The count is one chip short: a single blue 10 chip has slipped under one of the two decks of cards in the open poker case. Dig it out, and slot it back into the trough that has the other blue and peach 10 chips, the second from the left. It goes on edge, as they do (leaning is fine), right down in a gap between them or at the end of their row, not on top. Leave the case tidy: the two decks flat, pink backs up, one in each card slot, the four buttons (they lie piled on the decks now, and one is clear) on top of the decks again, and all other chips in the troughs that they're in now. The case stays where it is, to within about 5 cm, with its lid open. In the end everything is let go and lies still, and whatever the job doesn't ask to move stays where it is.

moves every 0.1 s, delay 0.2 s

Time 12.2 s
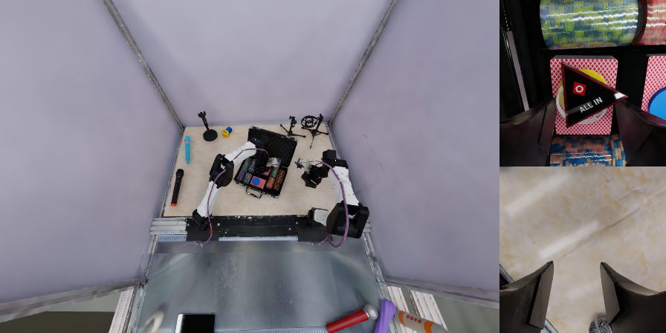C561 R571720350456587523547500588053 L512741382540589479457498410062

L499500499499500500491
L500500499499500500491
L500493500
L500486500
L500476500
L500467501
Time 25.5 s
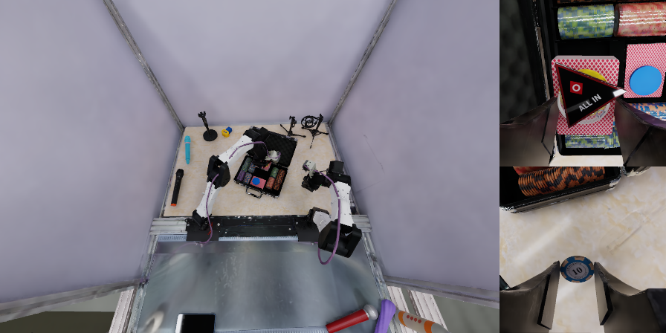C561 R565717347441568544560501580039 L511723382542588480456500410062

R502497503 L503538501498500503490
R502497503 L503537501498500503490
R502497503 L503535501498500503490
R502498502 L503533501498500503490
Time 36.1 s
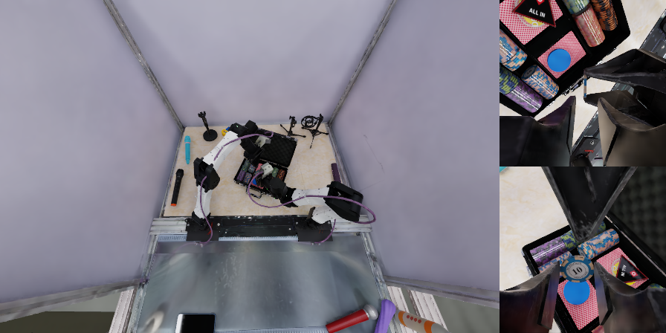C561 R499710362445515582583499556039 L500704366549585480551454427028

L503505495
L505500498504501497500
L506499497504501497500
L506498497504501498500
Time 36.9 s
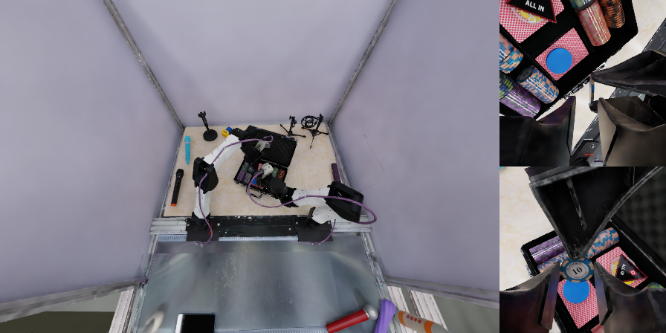C561 R499710362445515582583498556039 L500710364549585479551453428027

L504498497503501499500
L504495499503501498500
L503494500503501499500
L503494499
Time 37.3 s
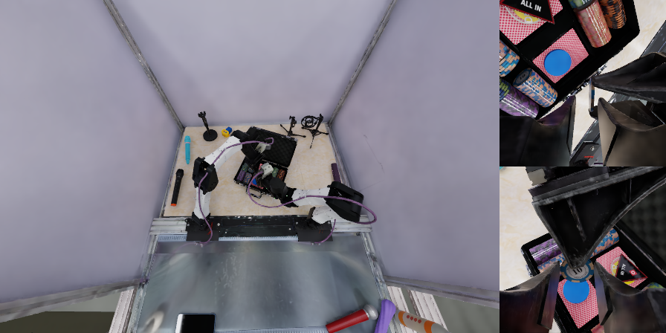C561 R499710362445515582583498556039 L500711364549585479551453428027

L502494498
L502494499
L501495500
L500497501
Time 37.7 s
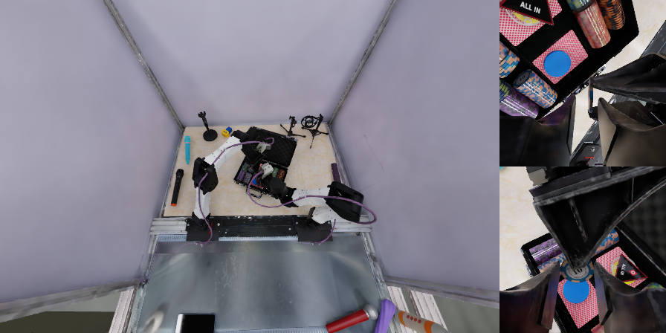C561 R499710362445515582583498556039 L501711363549585479550453427027

hold
L500501502
L500501502
hold
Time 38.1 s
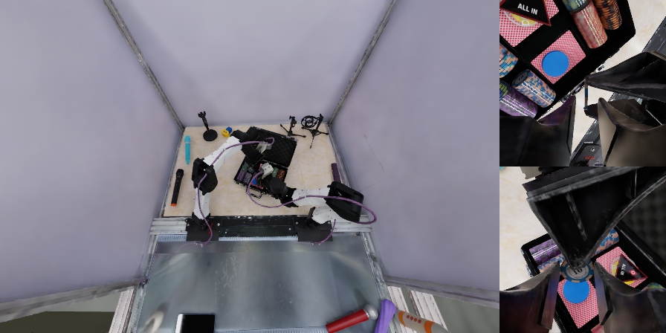C561 R499710362445515582583498556039 L501710363549585480550454427027

hold
L501500501500500500473
L501500501500500500473
L501500501500500499483
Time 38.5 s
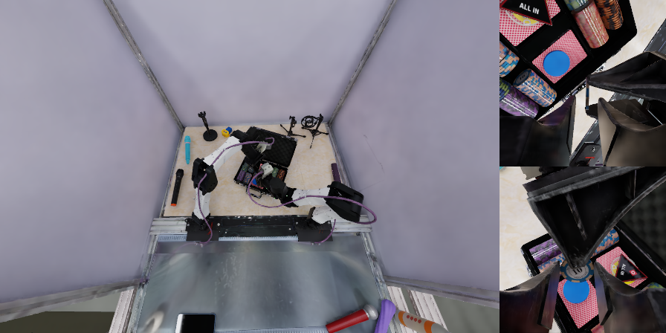C561 R499710362445515582583498556039 L501710363549585480550454427010

L500501503
L500501503
L500501502
R500500500501500500518 L500501502
R500500500501500500518 L500501502
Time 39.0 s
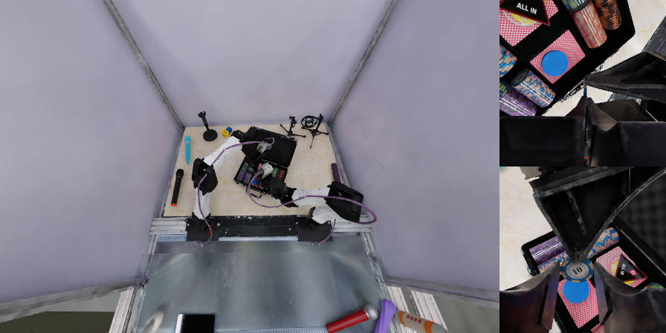C561 R499710362445515582583498556039 L501710363549585480550453427002

R500500500501500500515 L500501502
hold
hold
L499501498
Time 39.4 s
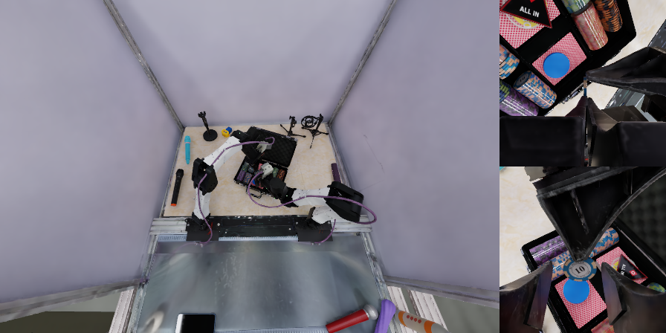C561 R499710362444515582583498556056 L502710363550585481550454426002

R500502500 L499501498
R506505492 L498497500
R511507484 L496493502500501501498
R524507476498500498500 L495494503503506501498
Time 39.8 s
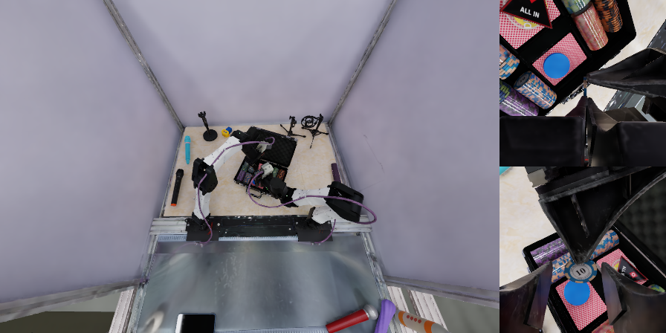C561 R499709362444514582583499556056 L502710364550585481550454426002

R535506472496500497500 L493496504506511501498
R537506478496502496500 L492501503505512502498
R541512482493502493500 L491506502504511503498
R544524483489502489500 L492506502503510503498
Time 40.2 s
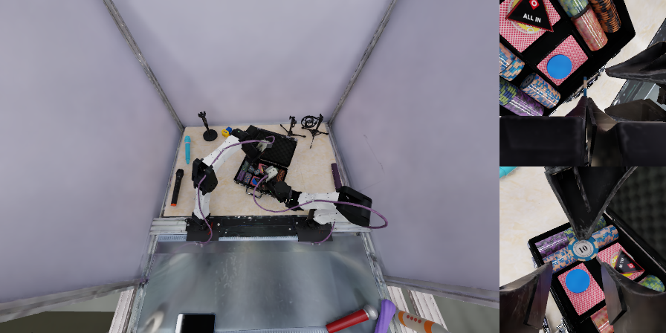C561 R505704356442510581581501558056 L501707365550585483544458420002

R550530483486501486500 L493508502503510503498
R543531486487501487500 L494508501502508503498
R543535486486500486500 L495508502502507503498
R543539483485499484500 L495509502502507503498
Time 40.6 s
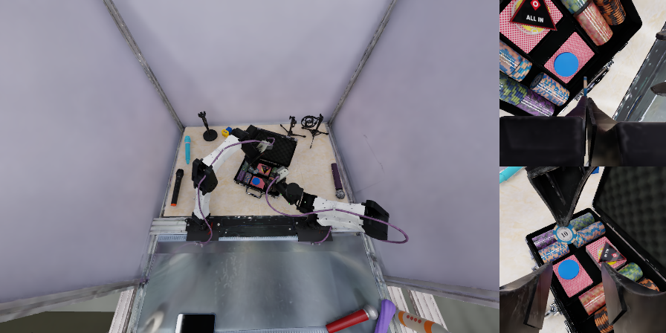C561 R517699352444511582583503556056 L500707365548586483536463415002

R548539480483498483500 L495509501502508504498
R541534482485499486500 L495509501501507504498
R539530481485498486500 L494510501503510504498
R539527481484497486500 L492512503505514504498
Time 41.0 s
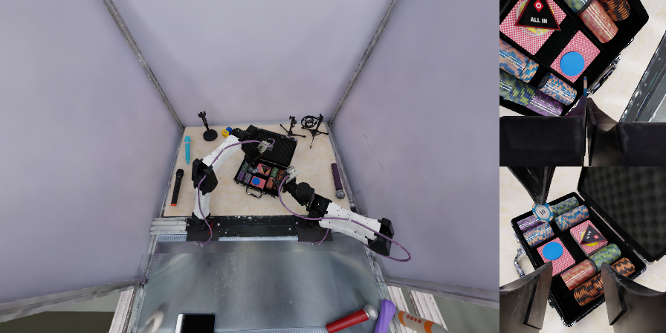C561 R530702350446519582584501555056 L498708366546587483531467411002

R537520482486497488500 L493512503505514504498
R525513485490497492500 L491514503507518504498
R508516484491494493500 L490515503509521504498
R499517486492493494500 L489517503510524505498
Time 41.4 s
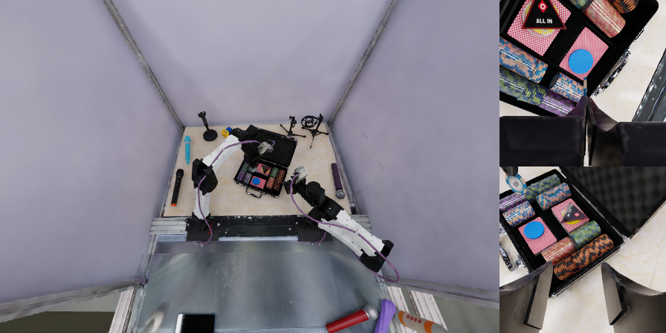C561 R542704348451529582586500551056 L497709368544588485520474406003

R500512491494496495500 L488518502511525505498
R501508494496498497500 L489517501512526505498
R502506495497499497500 L489515502513527504498
R501504496497499498500 L491510503513524502498
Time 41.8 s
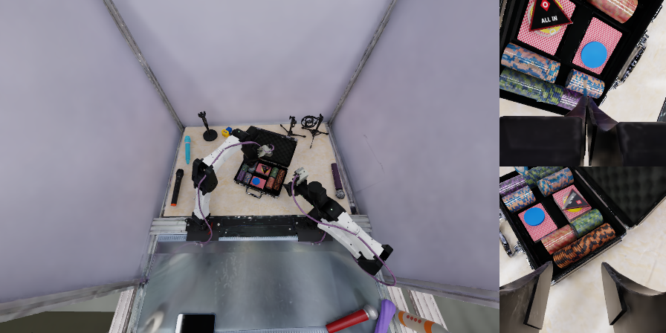C561 R541707346448534578583499556056 L494713370538591485500484401003

R501501498 L493504503513522501498
L494502504512520501498
L494503503512519501498
L494507503511519501498
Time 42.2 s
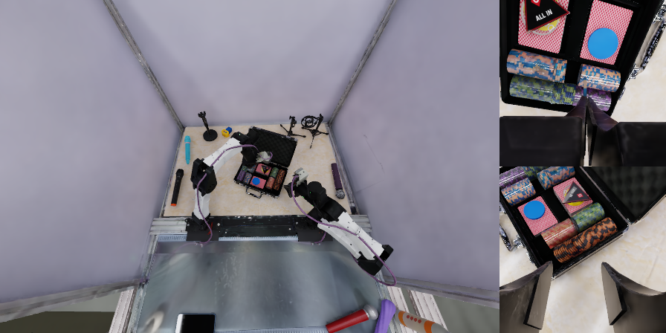C561 R542708344447537577582499557056 L491716372534593488479495402003

R500502501 L494510502510517502498
L497507503508514501498
L499506503506509501498
L500506502503506501498
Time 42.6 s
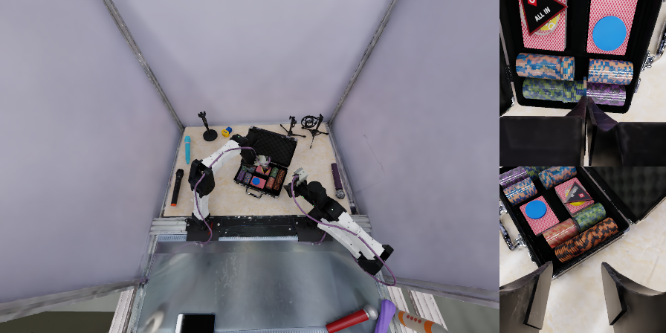C561 R542708344447537576582499557056 L490718374531595491464503407003

L500508500502504501498
L499510499
L499511498
L498509497
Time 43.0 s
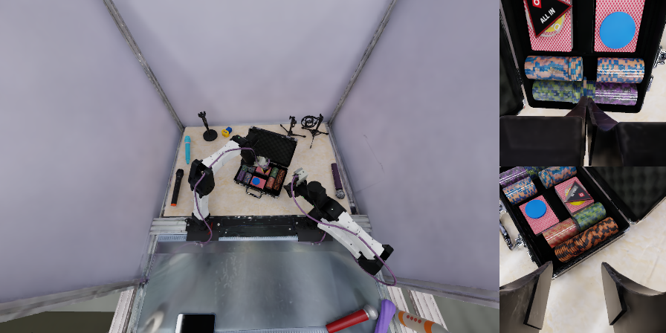C561 R542708344447537576582499557056 L490720375532595493460507409003

L498507497
L497507496
L497507495
L497507495498500502498
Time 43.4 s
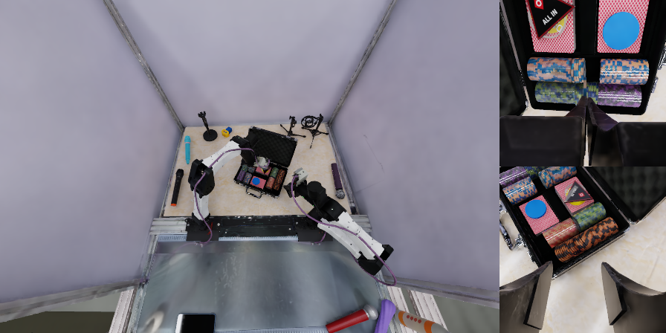C561 R542708344447537576582499557056 L491720376532595494459508409003

L497507495
L498505496
L499502498
hold
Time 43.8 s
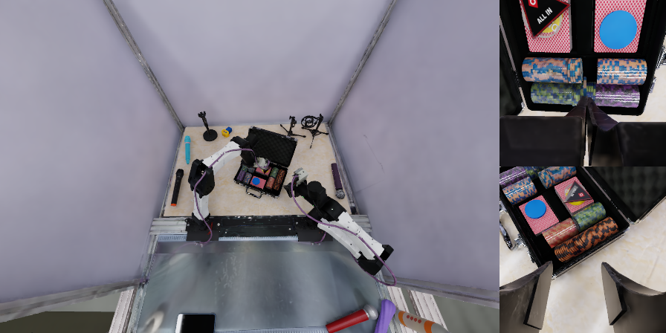C561 R542708344447537576582499557056 L490722375531595493459506409003

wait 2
L501506499
L501512499
L501520499
L501523499
L502516501
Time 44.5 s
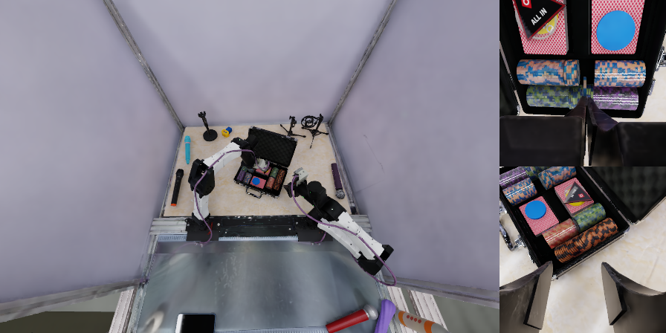C561 R542708345447537576582499557056 L490725374530595492459505409003

L503515503
L503513504
L503514503
L502515502
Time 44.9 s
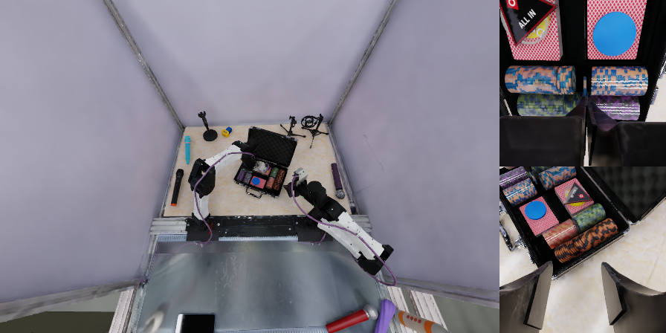C561 R542708345447537576582499557056 L490729374530595492458506409003

L502514502
L501515502
L500515501
L500516501
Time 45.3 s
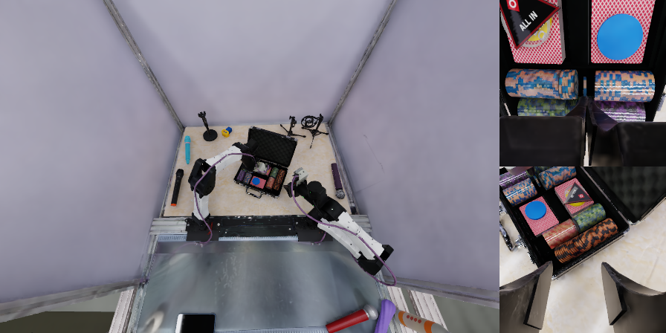C561 R542708345447537576582499557056 L490731374531595494459508409003

L500517501
L500517501
L499515500
L499513500
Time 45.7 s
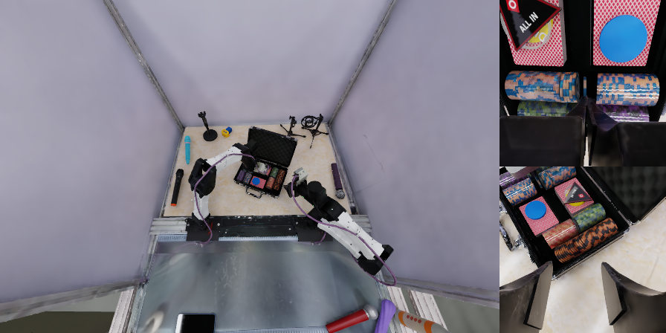C561 R542708345447537576582499557056 L491733375532595494459508409003

L499511500
L499510500
L498510499
L498509499
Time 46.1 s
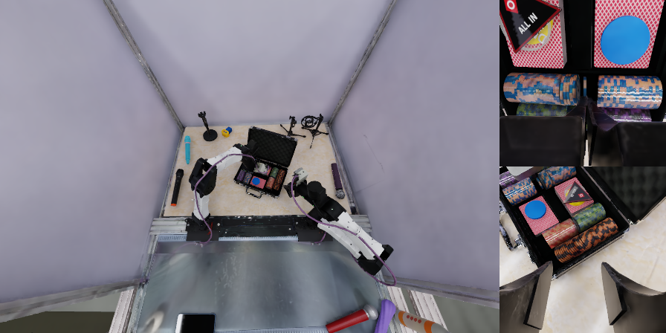C561 R542708345447537576582499557056 L491734375531595494459508409003

L499505499
L499503500
L499503500
L499503500
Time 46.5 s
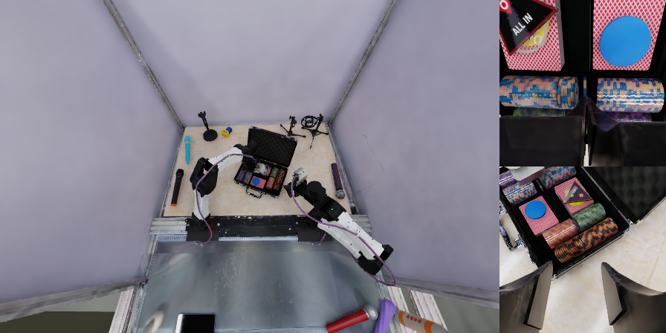C561 R542708345447537576582499557056 L491735375531595493459507409003

L499503500
L499503500
L499503500
L499503499
L500502499
L500502499
L500502499
L499502499500500501514
L499502499500500501506
L499502499
L500495501
L501488502
L501488502
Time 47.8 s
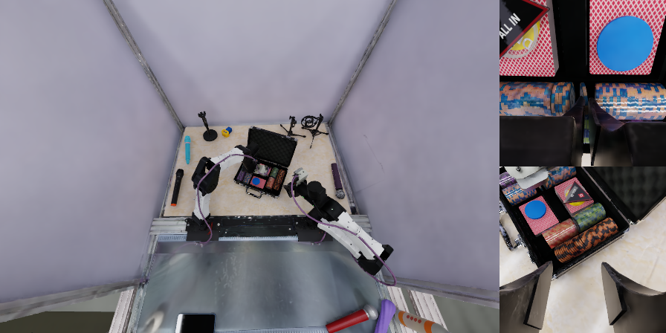C561 R542708345447537576582499557056 L490739374529595491458504409006

L501488502
L501482502
L501476502
L502469502
L503465504
L502456502
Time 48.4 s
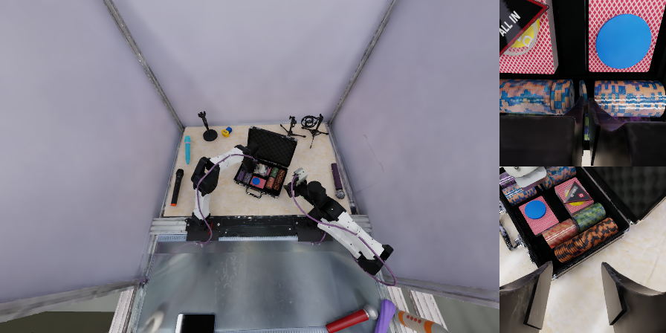C561 R542708345447537576582499557056 L490737374528595491458504409006

L499449499
L492444495501500498524
L485442491501500499524
L486458491500500499518
